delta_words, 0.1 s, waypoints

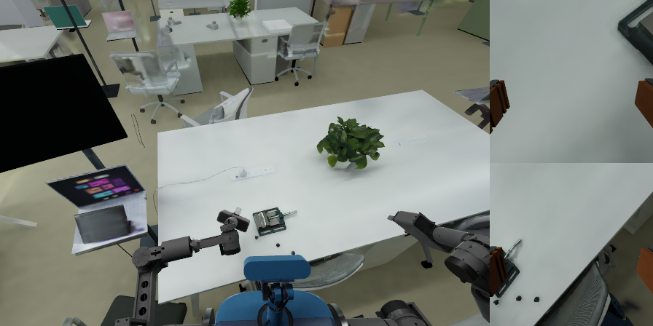R 556 754 373, -1 81 59, 78 38 -50, 68. L -45 999 532, 7 82 57, 93 15 -33, 68. Camera 1137, 0 75 67, 100 0 0

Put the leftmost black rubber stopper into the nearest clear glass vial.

R down 1 tipaway 0 L right 88 down 45 near 43 tipnear 1 cw 2 tipright 3
